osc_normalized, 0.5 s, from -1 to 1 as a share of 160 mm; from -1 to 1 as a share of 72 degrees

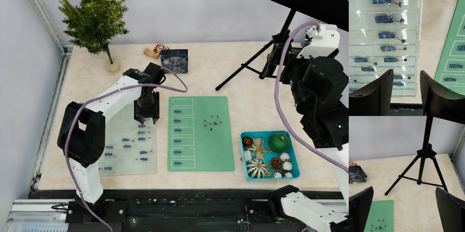R 315 -265 424, 99 -7 -11, -7 -100 -4, 86. L 317 135 83, 17 2 -99, 4 -100 -1, 40. Camera -155 16 959, 49 2 -87, 0 -100 -2

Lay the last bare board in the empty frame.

[0.000, 0.000, 0.000, 0.000, 0.000, 0.000, -1.00, -0.255, 0.336, -0.045, 0.000, 0.022, 0.016, 0.11]
